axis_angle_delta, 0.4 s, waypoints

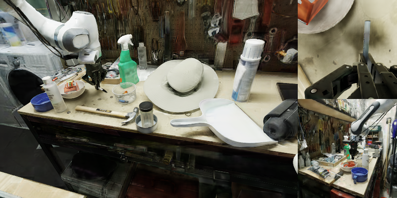R 572 -137 48, 5 13 -99, 89 -46 -2, 8. Camera -53 -614 453, 79 26 -56, 27 -96 -6

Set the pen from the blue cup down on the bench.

position: 0.0 0.6 -2.2; rotation: -0.51 -0.27 -0.82 1.8; gripper: 0.0
